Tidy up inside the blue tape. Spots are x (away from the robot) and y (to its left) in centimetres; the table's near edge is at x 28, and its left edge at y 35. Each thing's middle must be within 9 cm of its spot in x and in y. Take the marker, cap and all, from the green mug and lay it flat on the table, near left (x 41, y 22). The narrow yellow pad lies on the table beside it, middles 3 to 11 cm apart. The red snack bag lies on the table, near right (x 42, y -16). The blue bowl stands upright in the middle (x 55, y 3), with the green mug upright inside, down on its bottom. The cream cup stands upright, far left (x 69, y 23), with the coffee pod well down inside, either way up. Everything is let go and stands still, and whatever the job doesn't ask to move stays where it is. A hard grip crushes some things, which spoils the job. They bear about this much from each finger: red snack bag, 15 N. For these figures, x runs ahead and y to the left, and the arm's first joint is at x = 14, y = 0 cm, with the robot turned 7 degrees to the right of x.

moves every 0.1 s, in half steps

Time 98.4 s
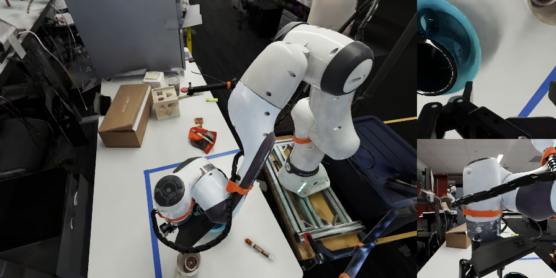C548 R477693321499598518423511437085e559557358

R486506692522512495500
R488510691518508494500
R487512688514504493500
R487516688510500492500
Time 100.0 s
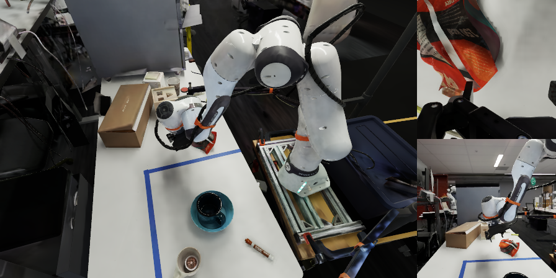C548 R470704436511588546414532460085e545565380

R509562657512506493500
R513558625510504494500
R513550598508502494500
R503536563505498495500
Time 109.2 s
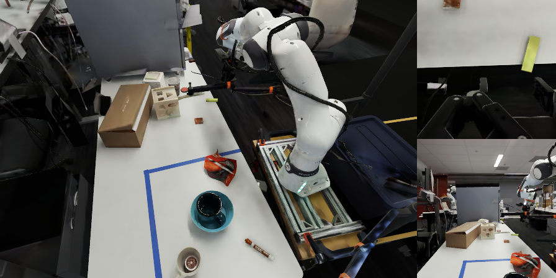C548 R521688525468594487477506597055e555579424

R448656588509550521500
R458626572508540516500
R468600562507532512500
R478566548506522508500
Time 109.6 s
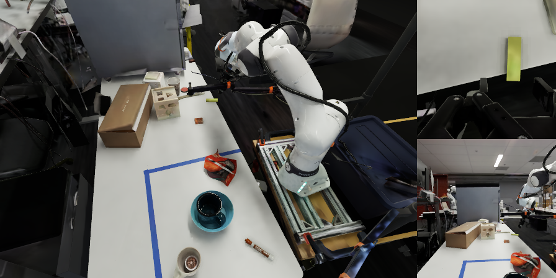C548 R516704532460591496494502600055e552588429

R485544537505514505500
R490532531503510505500
R493528527503508505500
R494530523503508505500
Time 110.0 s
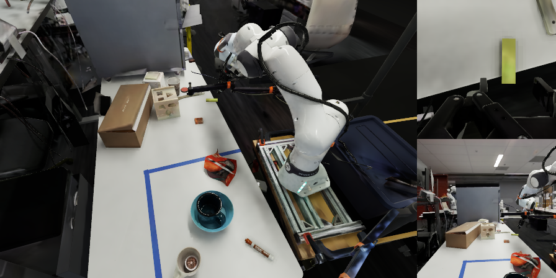C548 R515705534459591498497501600055e552590430

R495532521503506505500
R498532518
R499524512
R498514508
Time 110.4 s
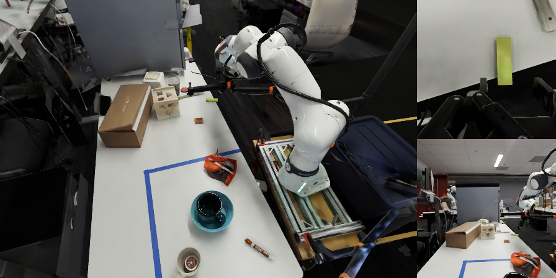C548 R515709536457590499500501600055e552592432

R497502503
R498496501
R500494500
R500494498
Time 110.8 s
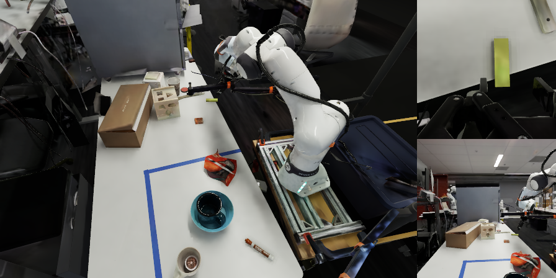C548 R514709537457590500500500600055e552593433

R503496497
R503498495
R503498495
R503498495
R503498495
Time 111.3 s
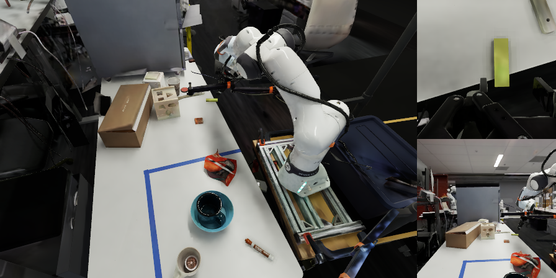C548 R514709537457590500499500600055e552593433

R503498495
R495510495
R487520493
R479536495
R472552497
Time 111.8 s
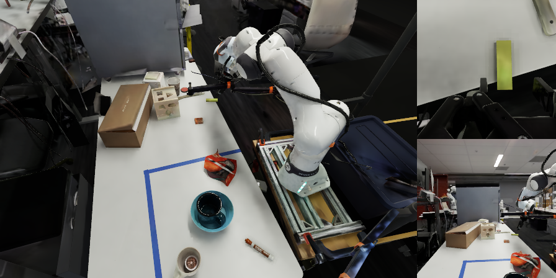C548 R513711536456590499499500600055e551594433

R471562501
R472566505
R472562512
R474556514
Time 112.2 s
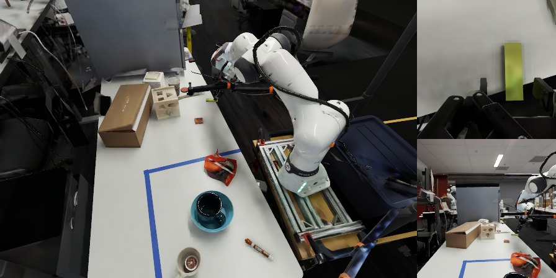C548 R509719534457590499499501600055e550598434

R475548517
R479540518
R484528517
R488520516
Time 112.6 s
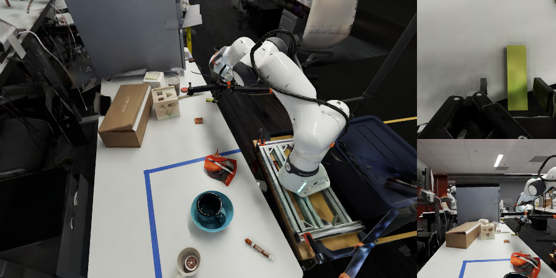C548 R507723535457590499499500600055e549602435

R492512515
R492510515
R493510513500502500460
R493510511500502500460
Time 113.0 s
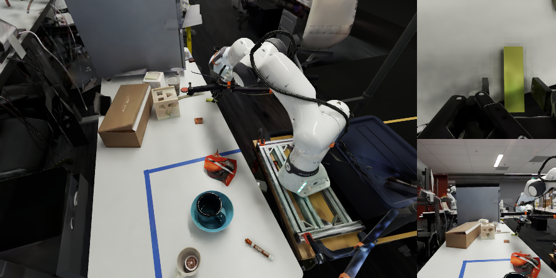C548 R507724536457590500498500600046e549603435

R494510507499502498460
R497506503499504498460
R498502501499504498468
R500500498499502498475
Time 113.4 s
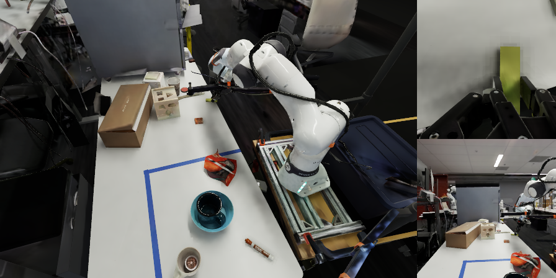C548 R506725537457590500500500600025e549605436

R502500499499500498475
R503500497500500498475
R503500497
R503500497
R503500497
R503500497
R503500497
R503500495
R503500495
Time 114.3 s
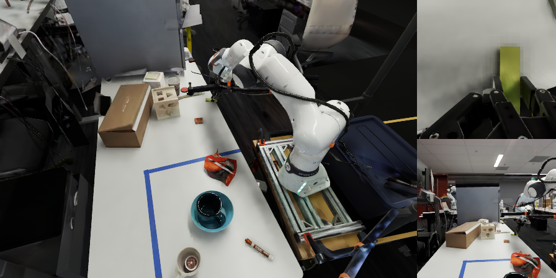C548 R506725537457590500500500600025e549605436

R503500495
R503500495
R503500495
R503500495
R503500495
R503500495
R503500495
R503500495
R503500495
R503500497
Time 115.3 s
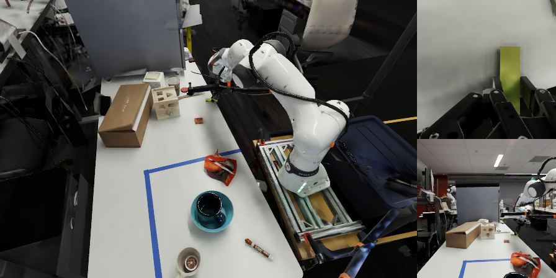C548 R506725537458591500500499600024e548604435

hold
hold
hold
R502468499
R503438497
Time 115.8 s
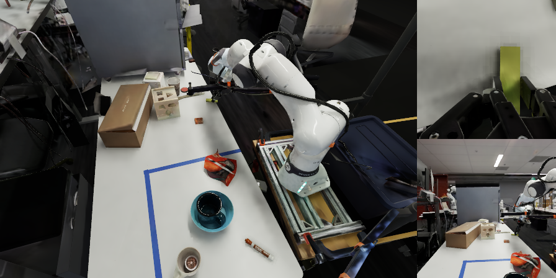C548 R507724536459591500500500600024e549603435

R508388485498494501490
R506342475497488505490
R513310456494480507490
R521298439494474509490
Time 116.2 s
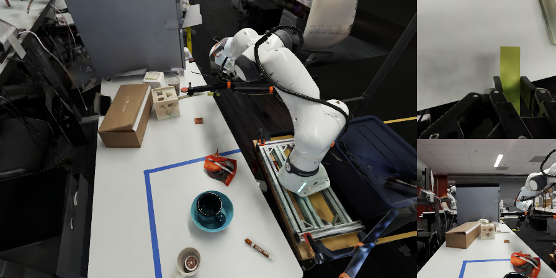C548 R510706534460592497493501600024e551592430

R531300423494468509490
R535306414496462509490
R539314407496458509490
R542318403496454509490
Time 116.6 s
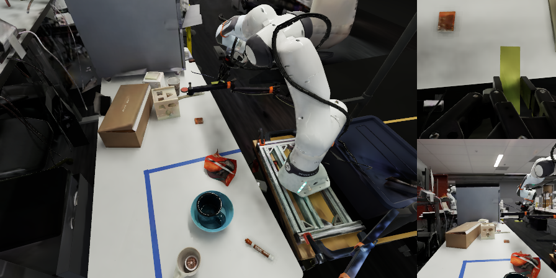C548 R516679522461591486477505597024e559574421

R543322399496452509490
R545326400498450510490
R543332391498448508490
R541340382500446508490
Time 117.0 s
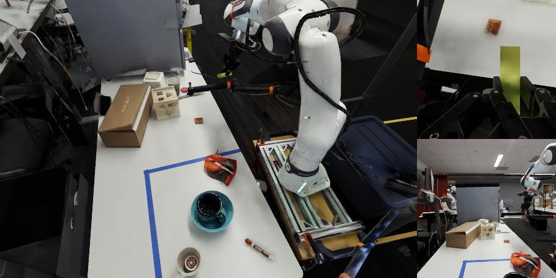C548 R524656506465590473454509588024e569561411

R535356366500444510490
R530372353500444510490
R523402337501444513490
R516426327501444513490
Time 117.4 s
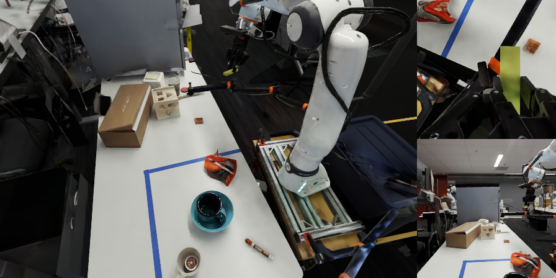C548 R529641484474588462432511572024e582552399

R503462318503446513490
R496486316503448515490
R486514320504454515490
R482532331506458516490
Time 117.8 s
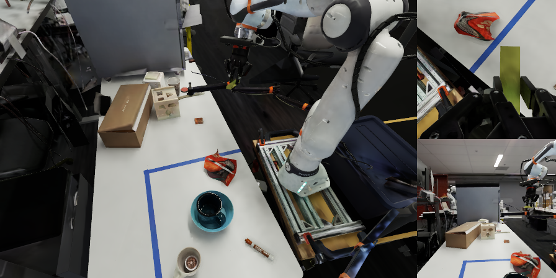C548 R529642455483586452415512552024e597547387

R480546339506462516490
R479550342506464516490
R480552347507464514490
R481550351507462514490
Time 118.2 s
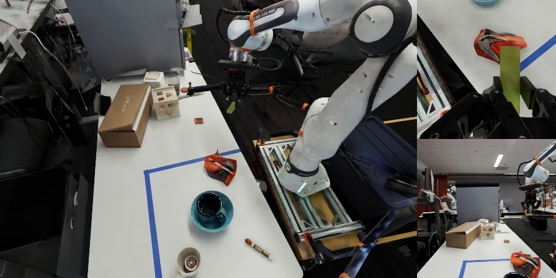C548 R527653426492585448406511533024e607547380

R480550353507462512490
R481548357507460512490
R481550357508460510490
R479550359506460508490
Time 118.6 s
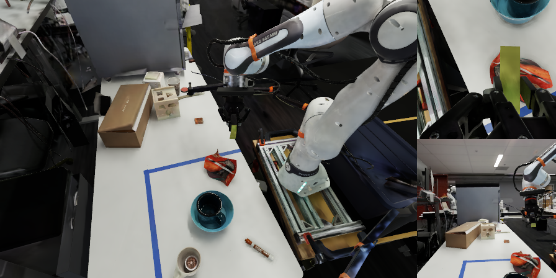C548 R528665400504586448401512511024e611548377

R477550357507458506490
R474550354505458505490
R475550352505458505490
R475552352503458505490
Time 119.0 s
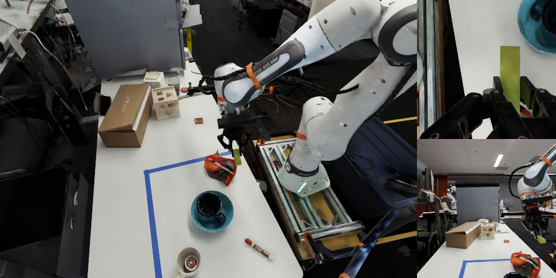C548 R530675375519587454402515487024e610547376

R475558352503458505490
R473562349502458507490
R474566345500458508490
R475570342498458508490
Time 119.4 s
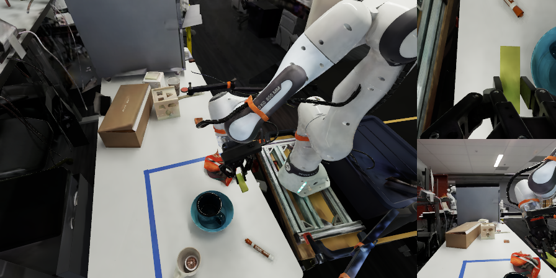C548 R533686352529588463408516465024e602546375

R476572338496458509490
R477576334495458511490
R474574335493460513490
R473572333488462514490
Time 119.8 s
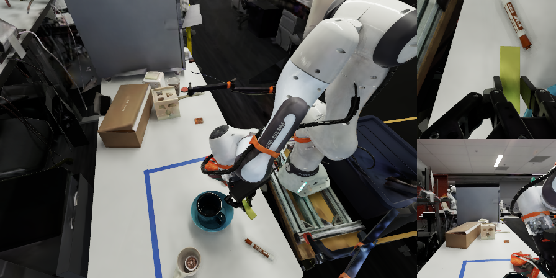C548 R538698330533590472418513445024e588547369

R473572331486464513490
R474576329485464513490
R474580329485466511490
R476584329485468511490
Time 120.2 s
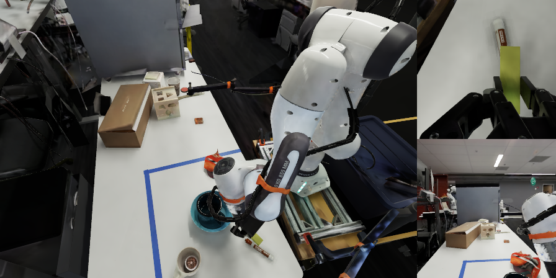C548 R541708310534591477431507428024e574551359

R473580349484474508490
R472574370484480506490
R466564403487490503490
R460554426487496503490
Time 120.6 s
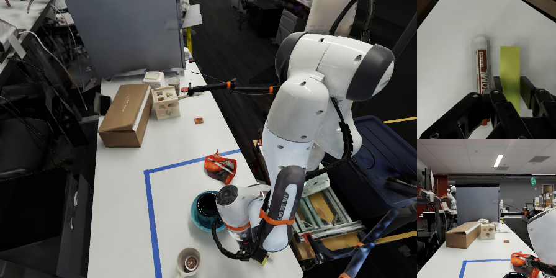C548 R543719297535591479440504420024e562558349

R458542444489502503490
R458532453489504503490
R461518456489504502490
R463508456489504502490
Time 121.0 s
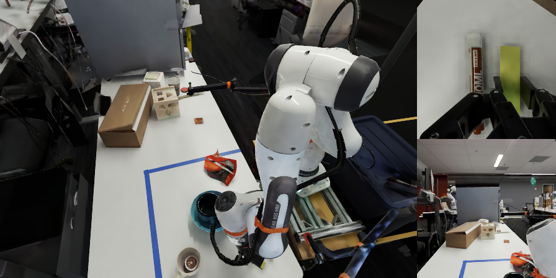C548 R543724295535591479441504420024e557562347

R461502458489504503490
R462498460489504503490
R462498462491504504521
R462498462491506504521
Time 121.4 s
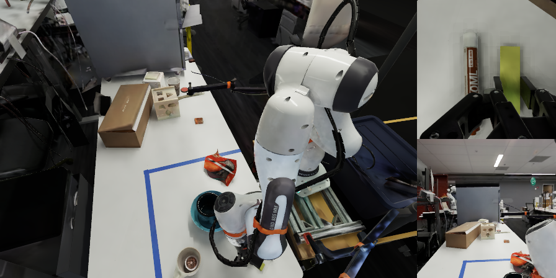C548 R541724294534591477440503420029e556563346

R467500467491504502521
R479502478494502501512
R488504489
R497502497
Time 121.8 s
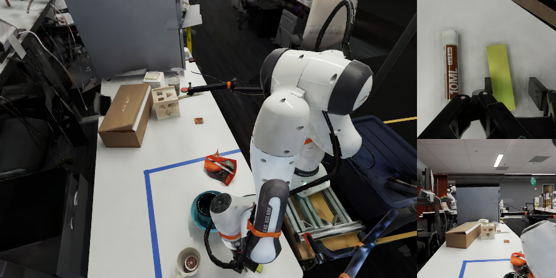C548 R538724290533591474439500421045e554564346

hold
R504498501
R504496501
R503496503
R501496502
R501496504
R501496504
R501496504
R501496504
R501496504
R501496504
R501496504
R501496502
R501496502
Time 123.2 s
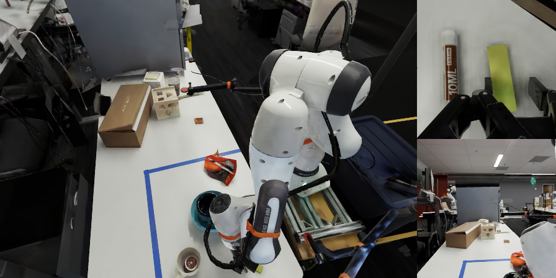C548 R538724290534591474439500420045e554564346

R501496502
hold
hold
hold
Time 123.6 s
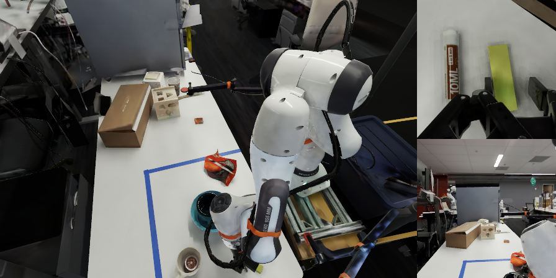C548 R538724290533591474440499420045e555564346

hold
hold
R500472500
R500442502502502500500
R494404523509500506540
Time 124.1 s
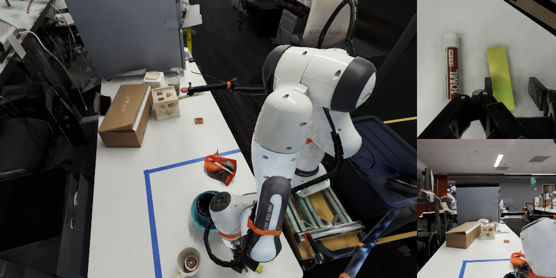C548 R538721290533590474439499420047e558562348

R487376544515500514540
R487374561516500518536
R492382566516502520527
R502420552511502515518
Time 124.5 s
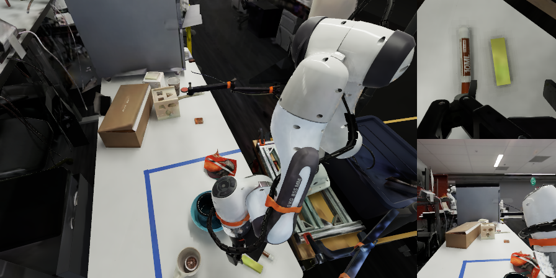C548 R534704297526594479440499420080e573552356

R506456536508502508509
R505484520505502503500
R504500509
R499504504
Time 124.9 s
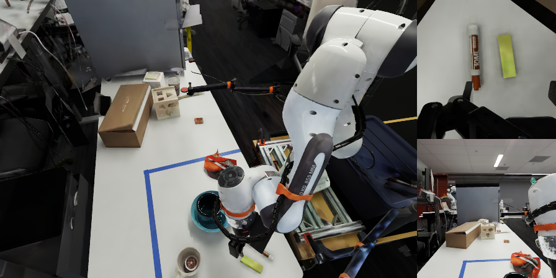C548 R535700300524595480439499421085e580549360

R498504500
R497504497
R497502495
R497502495
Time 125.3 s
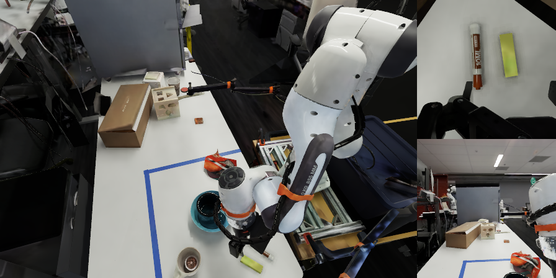C548 R535700300524595481439500421085e580549360

R497502495
R497502497
R495502497
R497502497
R497502497
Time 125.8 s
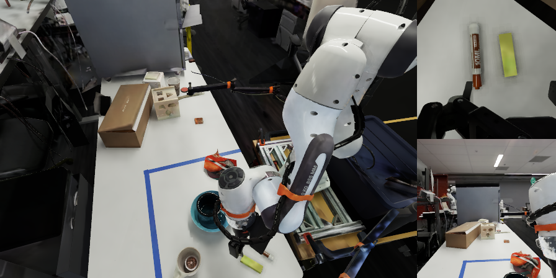C548 R535700300524595481439500421085e580549360

R499504498
hold
hold
hold
